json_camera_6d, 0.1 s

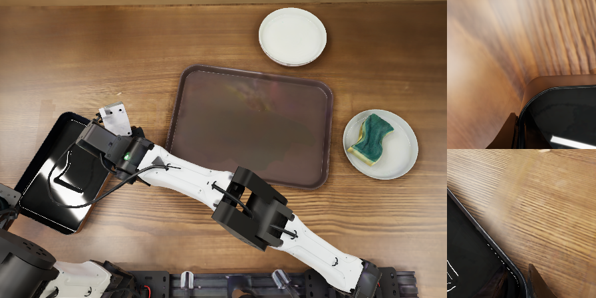R -249 -30 920, -30 -30 91, 92 -33 19, 15. L -478 140 859, -9 18 98, 42 -88 20, 5. Camera 904, 0 -31 -95
{"right": {"position": [-0.249, -0.030, 0.920], "rotation": [-0.244, -0.895, -0.374, 0.923, -0.332, 0.193], "gripper": 0.015}, "left": {"position": [-0.478, 0.140, 0.859], "rotation": [-0.902, -0.432, -0.001, 0.423, -0.883, 0.204], "gripper": 0.005}}

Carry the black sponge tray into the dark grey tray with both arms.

{"right": {"position": [-0.251, -0.035, 0.905], "rotation": [-0.268, -0.880, -0.391, 0.913, -0.361, 0.188], "gripper": 0.000}, "left": {"position": [-0.480, 0.137, 0.851], "rotation": [-0.900, -0.435, -0.016, 0.423, -0.884, 0.199], "gripper": 0.000}}
